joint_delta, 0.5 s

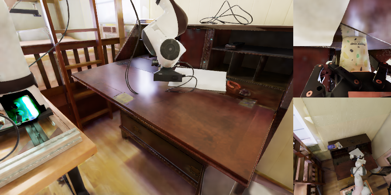R joints -1 41 -33 -115 108 105 -143, 639 -173 49, 72 55 -42, -60 80 0, 88. Camera -34 -640 281, 65 59 -48, 67 -74 -1

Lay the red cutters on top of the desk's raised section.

R487484466465469462484500
